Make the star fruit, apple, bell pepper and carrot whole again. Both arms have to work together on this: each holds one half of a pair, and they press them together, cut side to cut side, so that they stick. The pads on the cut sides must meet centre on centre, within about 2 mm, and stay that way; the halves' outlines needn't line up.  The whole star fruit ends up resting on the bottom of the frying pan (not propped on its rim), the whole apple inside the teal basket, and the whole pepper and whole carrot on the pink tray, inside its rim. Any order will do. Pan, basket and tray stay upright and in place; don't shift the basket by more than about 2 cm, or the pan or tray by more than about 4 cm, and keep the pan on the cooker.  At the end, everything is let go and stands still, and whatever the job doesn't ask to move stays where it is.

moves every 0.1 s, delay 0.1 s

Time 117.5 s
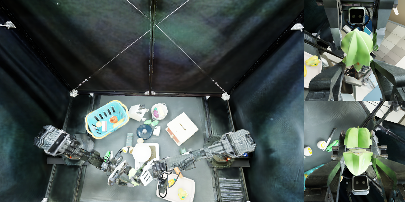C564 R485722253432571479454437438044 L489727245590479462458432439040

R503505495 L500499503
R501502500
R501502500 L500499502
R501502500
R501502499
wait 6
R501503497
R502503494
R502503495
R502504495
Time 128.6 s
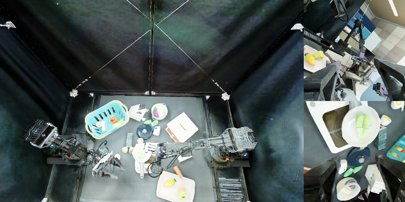C564 R508742287468594509407467518057 L469727256590478463459432439058

hold
hold
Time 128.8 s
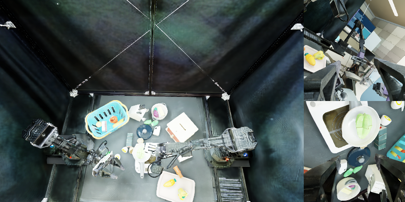C564 R508742287468594509407467518057 L469727256590478463459432439058

done
